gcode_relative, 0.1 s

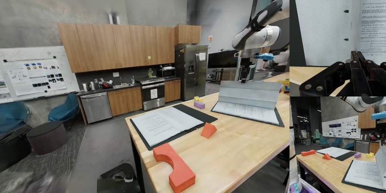R 350 -471 193, 4 -8 -100, -15 98 -9, 1. Camera 152 499 369, 81 -51 -30, -56 -82 -10

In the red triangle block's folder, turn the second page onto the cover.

G91 G1 X0.5 Y-2.6 Z-0.2 A0.5 B0.1 C0.0 S0.1
